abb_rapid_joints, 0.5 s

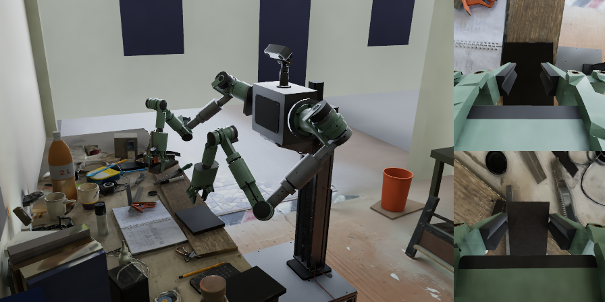R joints 125 -61 -82 -103 48 124 -7, 541 -393 76, 19 14 -97, 56 -83 -1, 59. L joints 39 93 -61 -105 -49 112 10, 497 93 119, 3 -41 -91, -100 -8 0, 38. Torso joints 647. Base. Head 0 45. Camera 1024 1485 870, -40 -85 -34, -90 43 0
T_ROB_R: MoveAbsJ [125.3,-61.2,-82.0,-103.5,48.3,123.8,-6.5], vmax, fine, tool0;
T_ROB_R: g_MoveTo 58.7;
T_ROB_L: MoveAbsJ [39.3,92.8,-61.4,-104.6,-49.5,112.0,9.7], vmax, fine, tool0;
T_ROB_L: g_MoveTo 38.1;
Set_torso [646.6];
Set_base [0.0,0.0,0.0];
Set_head [0.0,44.9];

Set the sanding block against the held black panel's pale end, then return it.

T_ROB_R: MoveAbsJ [120.7,-62.7,-82.2,-102.1,45.0,118.1,-9.3], vmax, fine, tool0;
T_ROB_R: g_MoveTo 18.2;
T_ROB_L: g_MoveTo 39.9;
